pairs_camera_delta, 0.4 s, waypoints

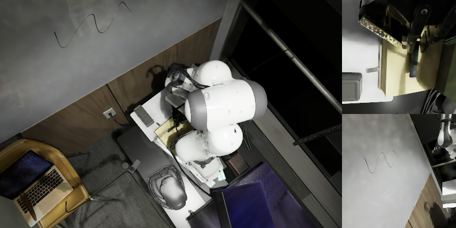R 30 50 1248, -30 77 57, 71 58 -40, 17. Camera 1308, 0 -30 -95

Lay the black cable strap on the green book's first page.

position x=+4 y=-6 z=-20 rotation rx=-0.1 ry=+0.4 rz=+0.2 grip=+10
